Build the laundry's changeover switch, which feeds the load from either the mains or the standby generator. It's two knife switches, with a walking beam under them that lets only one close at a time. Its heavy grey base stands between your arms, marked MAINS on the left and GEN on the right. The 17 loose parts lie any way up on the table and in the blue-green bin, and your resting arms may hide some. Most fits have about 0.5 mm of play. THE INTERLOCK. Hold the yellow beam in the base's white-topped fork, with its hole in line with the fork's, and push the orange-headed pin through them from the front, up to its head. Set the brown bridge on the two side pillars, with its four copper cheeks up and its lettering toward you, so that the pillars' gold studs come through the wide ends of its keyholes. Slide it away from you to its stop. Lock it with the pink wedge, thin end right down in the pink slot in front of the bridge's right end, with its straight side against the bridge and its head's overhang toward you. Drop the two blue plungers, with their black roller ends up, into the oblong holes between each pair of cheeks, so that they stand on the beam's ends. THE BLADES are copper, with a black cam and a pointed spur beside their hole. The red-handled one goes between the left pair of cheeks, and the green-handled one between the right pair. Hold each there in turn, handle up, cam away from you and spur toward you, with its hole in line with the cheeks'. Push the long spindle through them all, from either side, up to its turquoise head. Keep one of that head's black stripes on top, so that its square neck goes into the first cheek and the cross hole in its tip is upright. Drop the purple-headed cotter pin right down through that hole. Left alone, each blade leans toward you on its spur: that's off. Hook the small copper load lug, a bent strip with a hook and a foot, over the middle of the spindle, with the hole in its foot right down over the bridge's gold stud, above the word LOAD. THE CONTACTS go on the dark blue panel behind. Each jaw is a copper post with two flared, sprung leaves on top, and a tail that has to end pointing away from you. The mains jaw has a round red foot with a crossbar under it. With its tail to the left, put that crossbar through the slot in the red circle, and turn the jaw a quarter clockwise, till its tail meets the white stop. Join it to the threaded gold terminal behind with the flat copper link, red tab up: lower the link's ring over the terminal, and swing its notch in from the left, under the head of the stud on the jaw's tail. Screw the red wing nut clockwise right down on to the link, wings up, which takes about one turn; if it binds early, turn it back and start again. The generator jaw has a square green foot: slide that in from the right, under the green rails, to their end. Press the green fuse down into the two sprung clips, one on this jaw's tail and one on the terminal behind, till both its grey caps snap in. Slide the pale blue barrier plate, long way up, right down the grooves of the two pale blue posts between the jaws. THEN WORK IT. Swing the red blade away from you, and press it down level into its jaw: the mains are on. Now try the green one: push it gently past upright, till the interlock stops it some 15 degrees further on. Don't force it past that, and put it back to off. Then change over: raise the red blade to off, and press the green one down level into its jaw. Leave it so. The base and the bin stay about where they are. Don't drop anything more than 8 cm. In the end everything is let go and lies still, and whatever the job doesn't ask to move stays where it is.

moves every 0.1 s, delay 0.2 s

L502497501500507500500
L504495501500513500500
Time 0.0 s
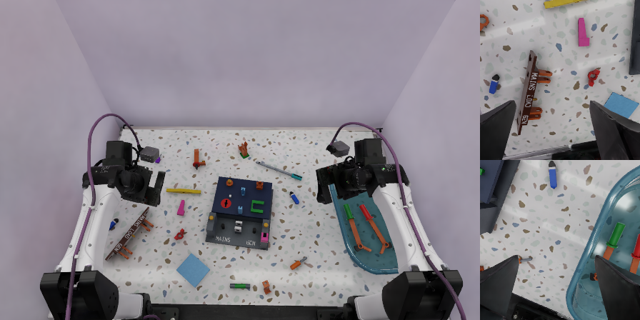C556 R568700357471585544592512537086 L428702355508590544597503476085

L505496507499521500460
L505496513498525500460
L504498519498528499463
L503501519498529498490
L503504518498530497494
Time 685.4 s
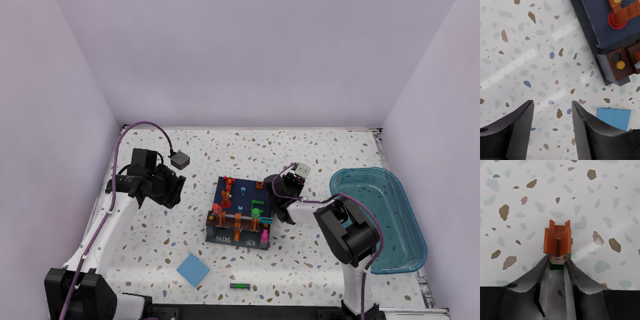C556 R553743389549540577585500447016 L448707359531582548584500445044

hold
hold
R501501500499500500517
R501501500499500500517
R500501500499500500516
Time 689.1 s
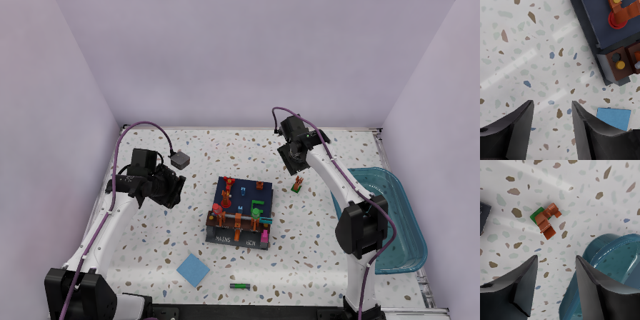C556 R552714389507591542586473543043 L448707359531582548584500445044

R496516499487470509500
R496525499489470510500
R495522497492477508500
R494522497493481508500
R493523496494484507500
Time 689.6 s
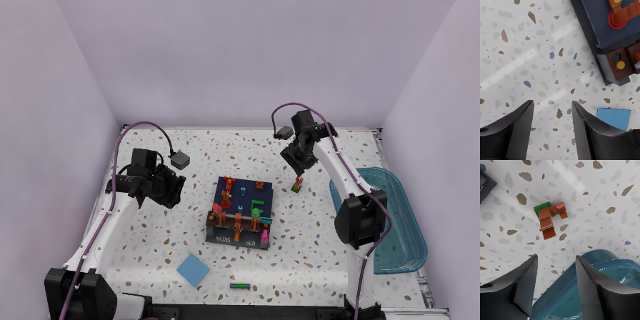C556 R554719390491596528572486568043 L448707359531582548584500445044

R493525496494486507500
R495525496494488506500
R496520499496490506500
R496517500497491505500
R496515499497492505500
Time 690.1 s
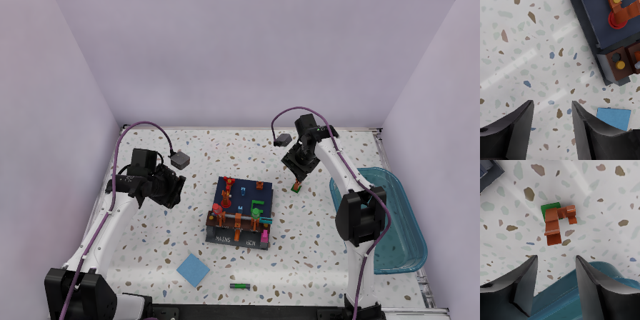C556 R555725388485597520564494576043 L448707359531582548584500445044

R495515499497493505500
R496516498497493505500
R496516498497494505500
R496513499498495505500
R495510500498495505500
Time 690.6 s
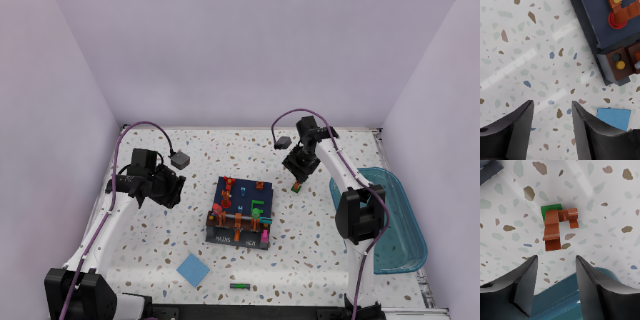C556 R555728388484597517561496579043 L448707359531582548584500445044

R494508500499496505500
R493507499499496504500
R493506499499496504500
R494506499499496504500
R494505499499497504500
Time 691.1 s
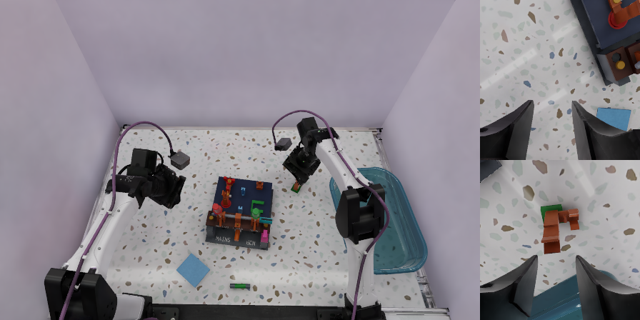C556 R555729388483597517560497580043 L448707359531582548584500445044

R496504499499498503500
R498503500
hold
hold
hold
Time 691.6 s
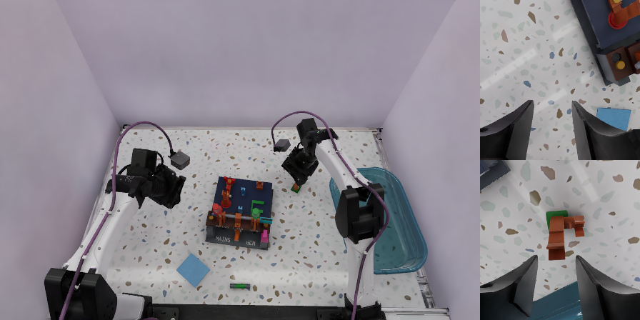C556 R554731388479597515558500582043 L448707359531582548584500445044

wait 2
R498506501500496499500
R496512501501493499500
R494516502501492499500
R493515502501492500500
R494512504501495500500
R493509503501496501500
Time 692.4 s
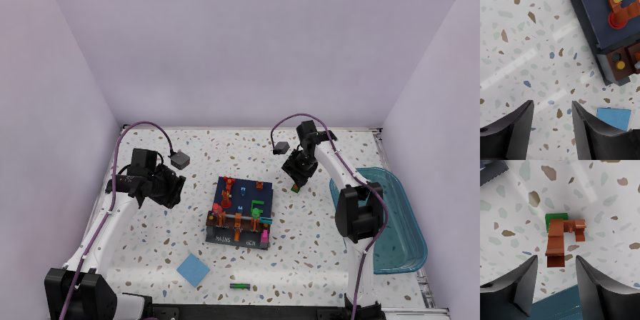C556 R554735388479597514554500584043 L448707359531582548584500445044

R493509502
R493509501
R493507501
R493506501
R493506500
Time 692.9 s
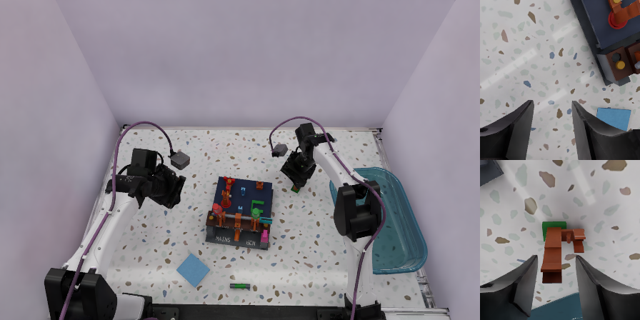C556 R554738389478597514552500585043 L448707359531582548584500445044

R493505499
R494504499
R494502499
R494501499
R494501498
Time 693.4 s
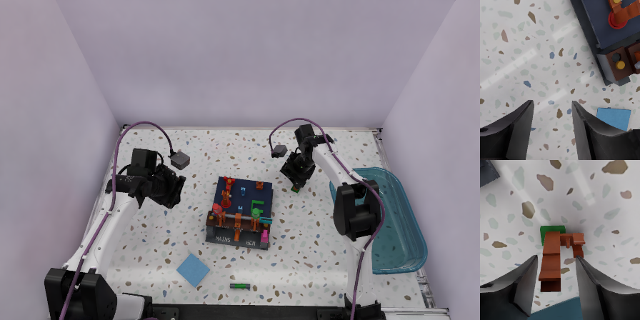C556 R554740389478596514552500585043 L448707359531582548584500445044

R494501499
R494501499
R494501498
R495501498
R497501499
R500501499
hold
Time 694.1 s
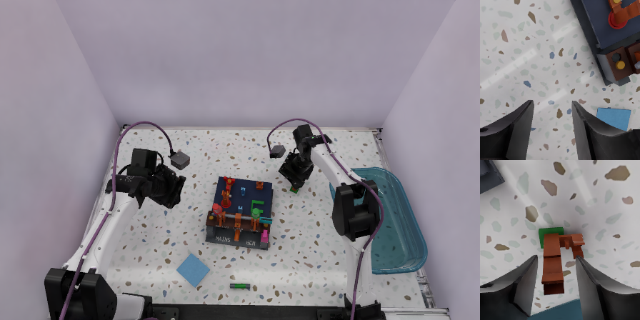C556 R552740389477596514551499586043 L448707359531582548584500445044

hold
hold
hold
hold
R501499500500500500460
R501499500500500500460
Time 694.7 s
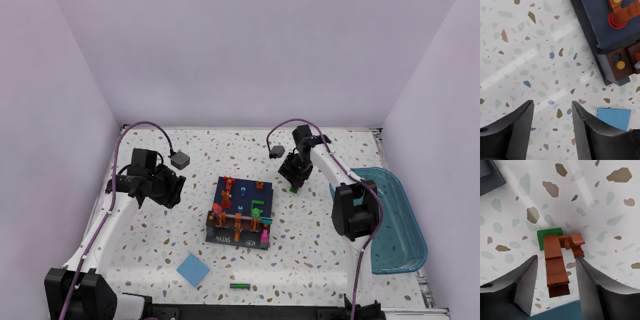C556 R552740389477596514551500586043 L448707359531582548584500445044

R501499500500501499470
R502500499500501499483
R502500499500501499483
R502500500500501499483
hold
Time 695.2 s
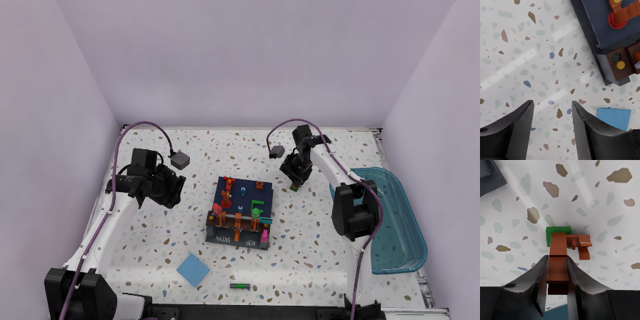C556 R552740389477596514551500586018 L448707359531582548584500445044

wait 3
R501496499
R501492499
R501484499501500500490
R500477498
R497469496502499500490
R494461495503497500490
R483455490504494500490
R473450485505490501490
R473452486506490502490
R471451482506489502490
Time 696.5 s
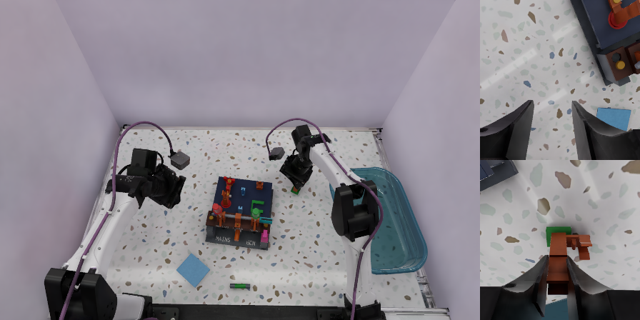C556 R550737384479597508548503588018 L448707359531582548584500445044

R473452479506488502490
R472454474505487502490
R477461478505489502490
R478464473504488502490
R480466470503488501490
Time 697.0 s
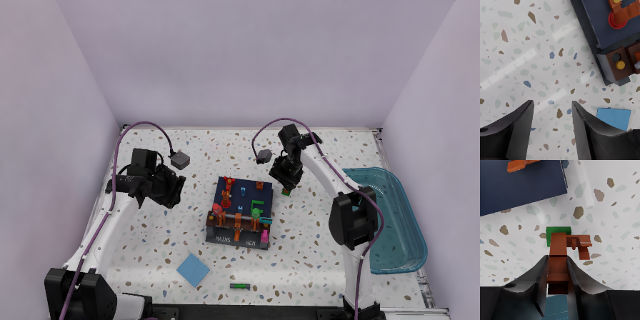C556 R539726377477597508536501593018 L448707359531582548584500445044

R478465465502486501490
R480467472503488501490
R477471472505487503490
R478477474506488503490
R480481477506489503490
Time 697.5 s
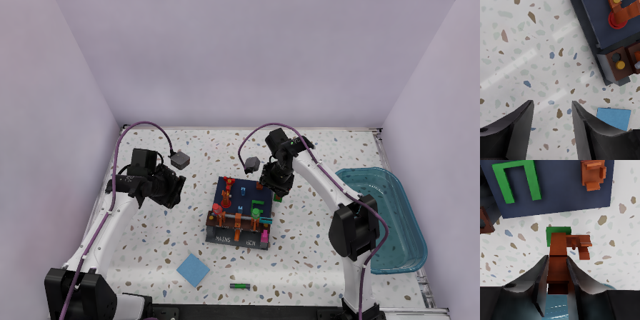C556 R530720367476597505524501597018 L448707359531582548584500445044

R481488489506492504490
R486495499506495504490
R492501504505497503490
R494502505504498503490
R493499505505498503490
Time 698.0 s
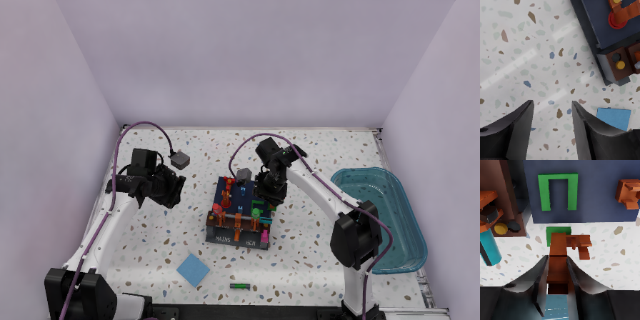C556 R526722360477597502517502599018 L448707359531582548584500445044

R493499504504498503490
R494500503503498502490
R494500503503498502490
R494501503503498502490
R494501502502498502490
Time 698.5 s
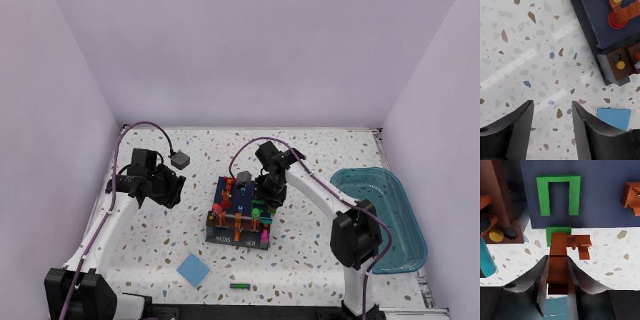C556 R526724360477597503517501599018 L448707359531582548584500445044

R494498502502498502490
R493496503503498502490
R493496503503498502490
R494496503503498502490
R494496502502498502490
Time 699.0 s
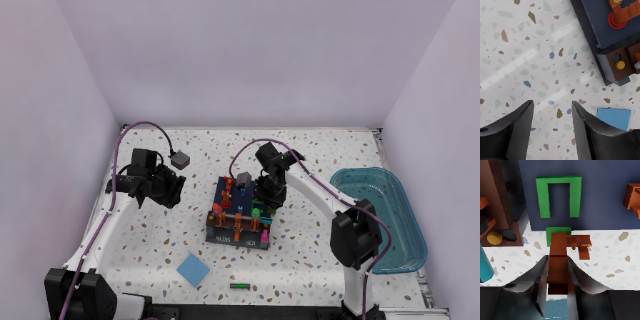C556 R526726360477597502517502599018 L448707359531582548584500445044

R495496502502498502490
R496496501
R497496502
R498496501
R499496501
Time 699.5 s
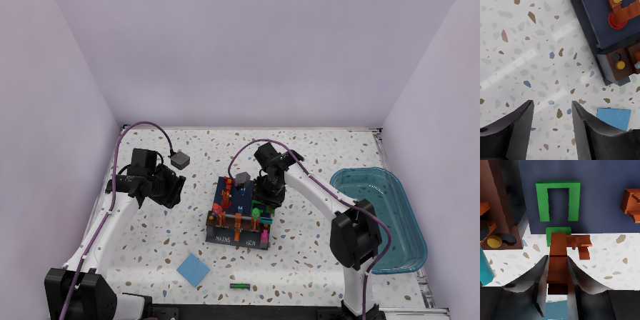C556 R525726360476597503515500599018 L448707359531582548584500445044

R499497501
R499497501
R499497501
R499497500
R499497501
R499497501
R499497501
